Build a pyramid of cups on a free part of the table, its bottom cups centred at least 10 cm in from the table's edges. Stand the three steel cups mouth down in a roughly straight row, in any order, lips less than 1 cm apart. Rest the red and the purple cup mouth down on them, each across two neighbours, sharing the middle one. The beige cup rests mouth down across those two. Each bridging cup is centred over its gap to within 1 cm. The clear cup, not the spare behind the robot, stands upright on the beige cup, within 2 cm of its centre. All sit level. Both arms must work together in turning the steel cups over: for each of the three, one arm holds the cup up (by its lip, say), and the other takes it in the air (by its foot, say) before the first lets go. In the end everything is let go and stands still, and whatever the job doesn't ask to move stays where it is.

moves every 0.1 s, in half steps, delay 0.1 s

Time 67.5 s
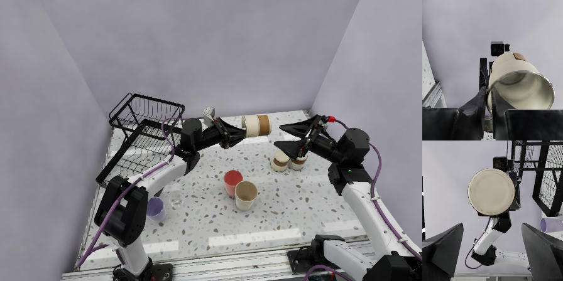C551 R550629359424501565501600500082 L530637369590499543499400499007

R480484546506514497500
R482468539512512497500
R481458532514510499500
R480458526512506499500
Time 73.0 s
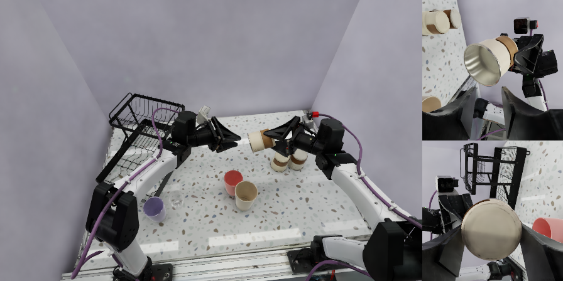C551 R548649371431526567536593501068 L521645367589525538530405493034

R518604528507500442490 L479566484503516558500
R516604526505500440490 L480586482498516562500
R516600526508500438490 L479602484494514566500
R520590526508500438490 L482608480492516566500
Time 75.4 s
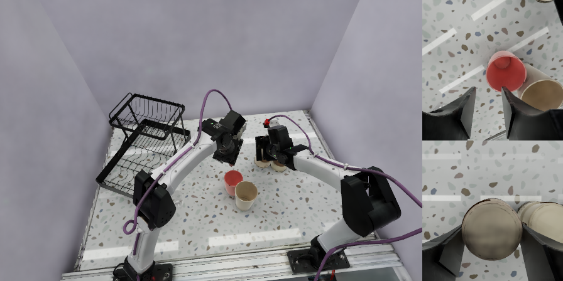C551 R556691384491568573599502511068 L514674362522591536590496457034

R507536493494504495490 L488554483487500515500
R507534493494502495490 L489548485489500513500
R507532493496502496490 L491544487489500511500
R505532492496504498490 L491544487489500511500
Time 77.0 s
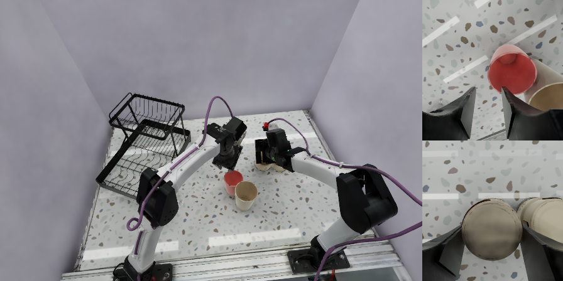C551 R556696384493570571600500510068 L512682360516594530590499457034

L500492500
L500492500
L500492500
L500492500
L500492500
L500492500
L500492500
L500492500
L500494500
R500506500500498500507 L507510511507500495500
R500512502 L516526524509500491500
R500516504 L514544523509500493500
R497516508 L516552528507500493500
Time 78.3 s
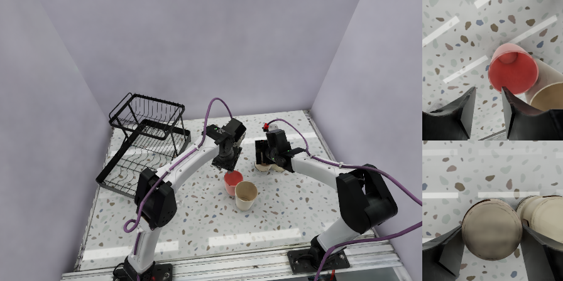C551 R556697383493570571600500510068 L512683359516594531590499457034

R497518512 L512552521507500495500
R499522512 L510544519504500496500
R499522510 L510530519506500497500
R499522510 L509524517504500496500
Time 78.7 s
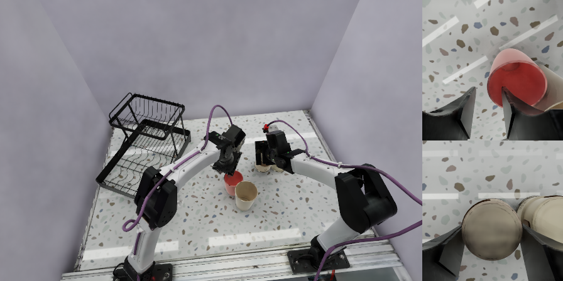C551 R556698383493570571600500510068 L512691360516594531590499457034

R497518510 L505526512
R497518510 L501528508
R497516508 L501524510502500500500
R499520506 L501518510
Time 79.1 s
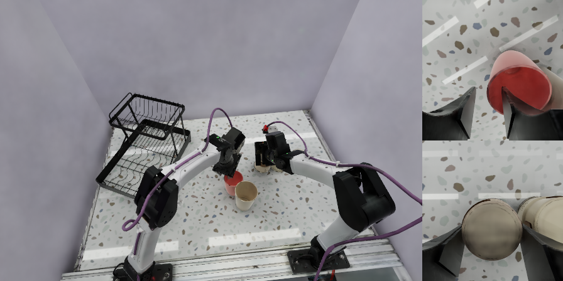C551 R556699383493570572600500510068 L512695359515594530590499457034

R499520506 L503514512502500498500
R499522506 L503514510
R497522506 L503510510
R497520506 L503510512
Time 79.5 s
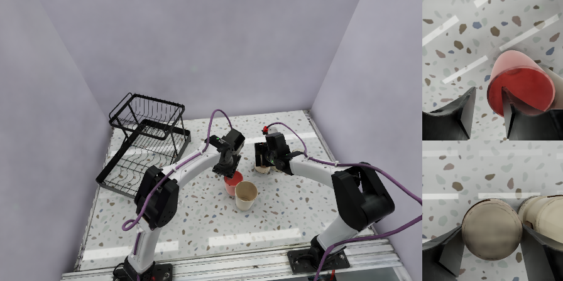C551 R556701383493570571600500510068 L512695359515594530590499457034

R497518508 L503510512
R497514508 L501510510
R497512508 L499510508
R497512506 L498510504
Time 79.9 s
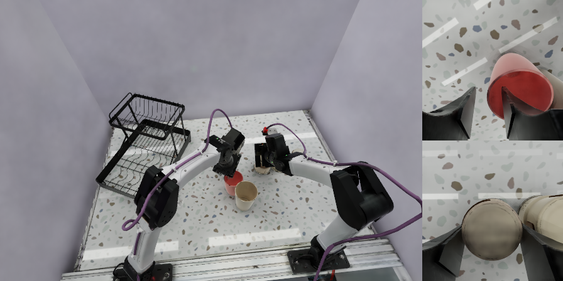C551 R556702383493570572600500510068 L512695360516593532590499457034

R497512506 L500510502
R498512504 L500510500
R498508504 L500510498
L500508498
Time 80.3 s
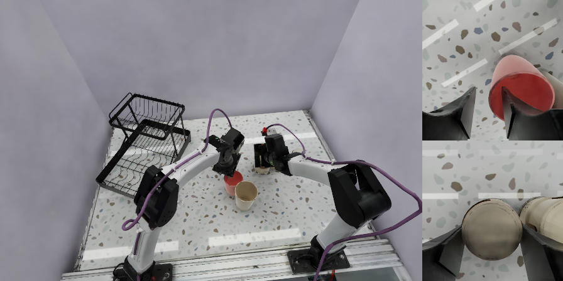C551 R556703384492569572599500510068 L512695361517593532590499457034

L498508498
L500508498
L500508498
L500508498
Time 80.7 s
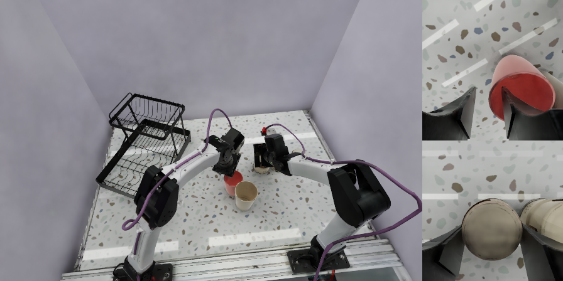C551 R556703384492569572599500511068 L512696361516593532590499457034

L500504498
hold
hold
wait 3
R502500498498502498514 L500498498500500500495
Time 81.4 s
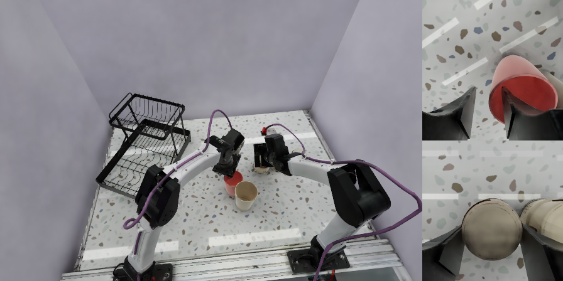C551 R556703384492569572599500511068 L512697361516594531590499457034

R502500498498502498507 L500498500500500500495
R502500498498502500505 L500498498500500500495
L500498500500500500495
L500498498500500500495
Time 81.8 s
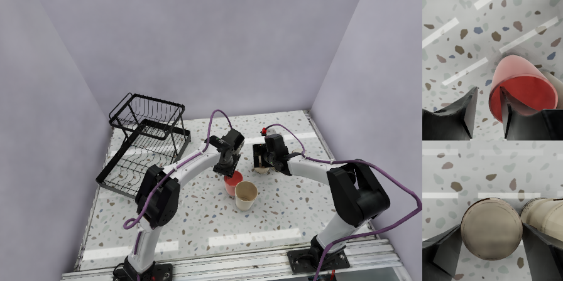C551 R556704384492570571599500511076 L512697361516594531590499457029

R500496500 L500498498500500500495
R498494502 L500498500500500500495
R498494502 L500498500500500500495
R498492504 L500498500500500500495
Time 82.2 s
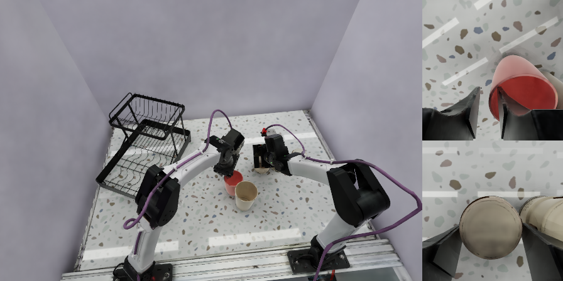C551 R556704383492571570599500511075 L512697361516594531590499457021

R498492504 L500498500500500500495
R497492506 L500498500500500500495
R497492506 L500498500500500500495
R497492506 L500498500500500500495
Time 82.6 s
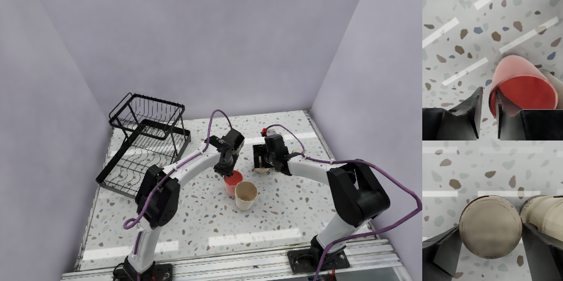C551 R556704383492571570599500511075 L512697361516594531590499457015

R498492504 L500498500500500500495
R498494504 L500498500500500500495
R500496502 L500498500500500500495
L500498500500500500495
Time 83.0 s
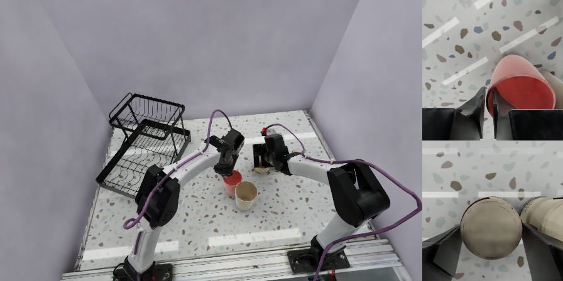C551 R556704384492570571599500511075 L512697361516594531590499457008

L500498500500500500495
L500498500502500500495
L500498502502500500495
L498498502502500500508
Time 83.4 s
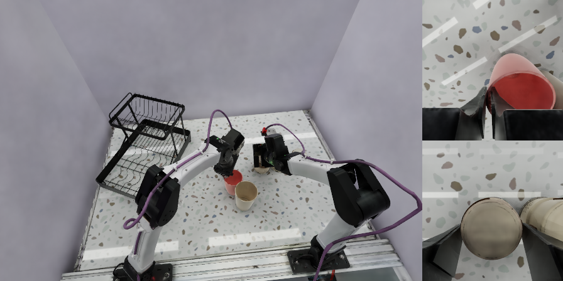C551 R556704384492570571599500511075 L512697361517594531590498457006

L496498504
L498498502
hold
R503504492498500498500 L494500495498500504490
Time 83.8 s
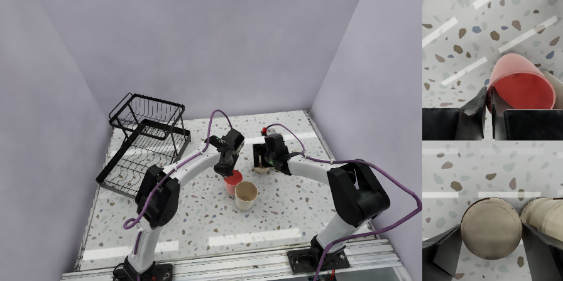C551 R556704384492570571599500511075 L512697361517594531590498457006

R505508484492500497500 L489500489495500506495
R508496477492502497500 L487494491493500505495
R509482469492502497500 L485490491493500505495
R502452456494500501500 L484472497492502503496
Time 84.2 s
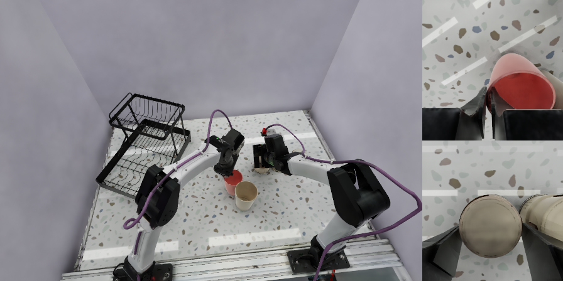C551 R556704382493572569599500510075 L512696360516594530590498457005

R497428445495498508500 L486454505494502499496
R498422438496496518500 L492428517495498489496
R494428433494496526500 L500414526496492480496
R493438425488494539500 L510406521491490467496
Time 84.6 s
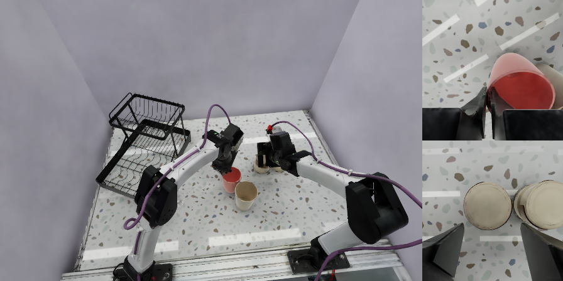C551 R557690376489569572599505510075 L510688362517594530591498458005

R496452415484494547500 L521402512488490455496
R504458410479494552500 L532404505487490447496
R503464406479494556500 L538402501487490441496
R494468407477490558500 L542394502490490437496
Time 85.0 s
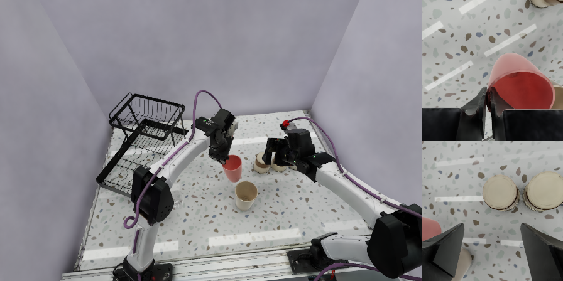C551 R559677370476564573596524510075 L511678366529591529591483462005

R488468411477488558500 L546380504494490431496
R483466418477488558500 L546366504498490430496
R481462424476486560500 L548358506501488426496
R478458436478486562500 L548360504501490426496
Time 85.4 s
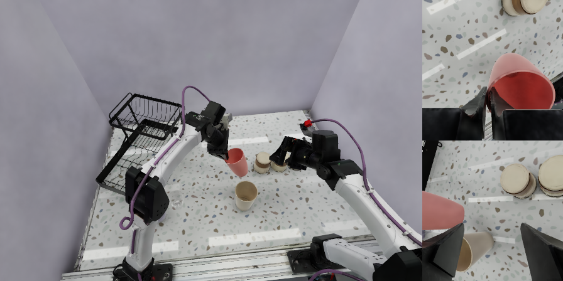C551 R561665360458556572585551509075 L514667367550583527586458472005

R477450446482486563500 L546372502499490428496
R472440457486486563500 L544388500496492429496
R469430467492484564500 L542396502496492429496
R468426475492486564500 L542398502499492428496
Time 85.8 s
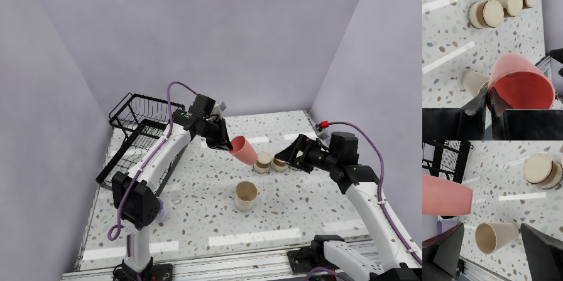C551 R561658355446547570571570507075 L517657368565570529576438478005

R469422483494486564500 L540392504501492426496
R469418491494486564500 L538388505503492426496
R468416497494488564500 L538386505505494424496
R466418503494488562500 L536390505507494424496
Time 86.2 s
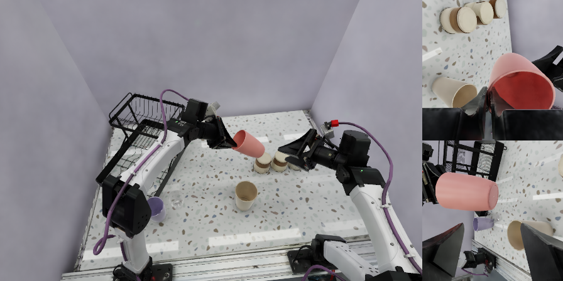C551 R558645355434529569546589507075 L521650368580551533557418490005

R467426505495488560500 L532396501507496428496
R474448504494488548500 L526402500509498441496
R477464506492490541500 L520404502513498447496
R481472510491492535500 L514408501514498453496
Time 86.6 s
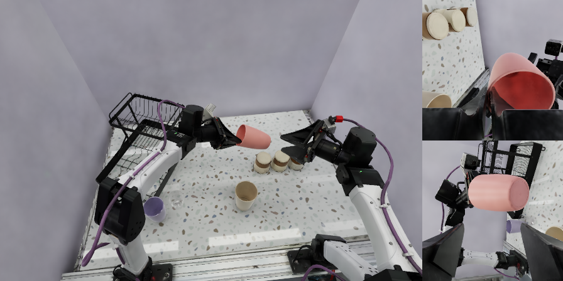C551 R556633356428512568524597508075 L524647369587533537537407496005

R485482515491494531500 L510416499514498457496
R487492515489494527500 L508420497514498461496
R487498511490494523500 L507424495513498465496
R485504507488494521500 L509432489509500463496
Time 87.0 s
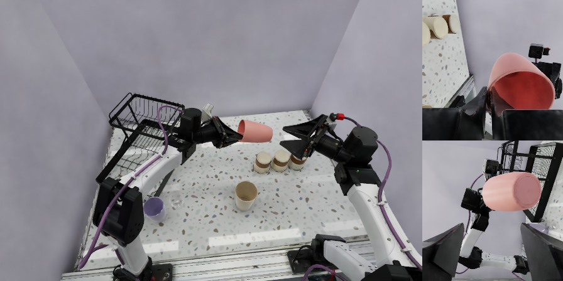C551 R555627358427503569510599507075 L526644371589522541525403498005

R481506506486492521500 L511438485506500456496
R482514504486490517500 L509444485506500458496
R486522505487490513500 L507446485506500460496
R490530503487492507500 L512440483507502465496
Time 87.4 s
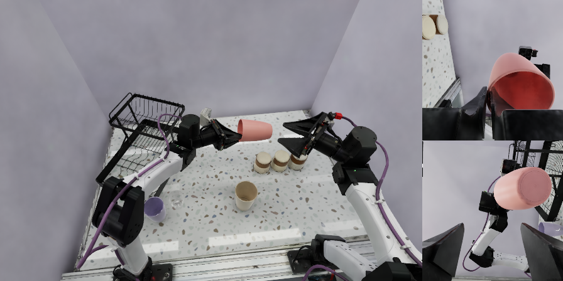C551 R553624358426498567502600505075 L526644371589512543512401503005

R490532501490492503500 L512440483511502471496
R492534501490494501500 L510446483512504479496
R492534501492494501500 L507454485511504485496
R492534501492494501500 L503460486511504487496
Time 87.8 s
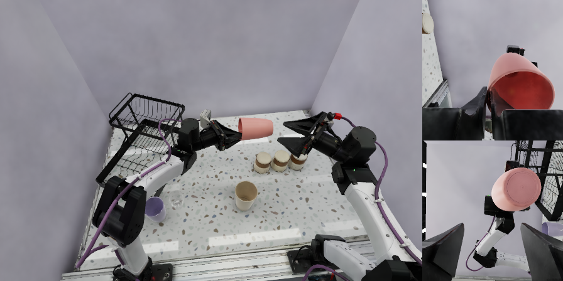C551 R553624358426498567501600504075 L527641370590505544504400503005

R492534501492494501500 L503464486511504489496
R492530501492494501500 L503466486511504491496
R494518499494494499500 L503468488511504491496
R496506498 L503472488509504493496
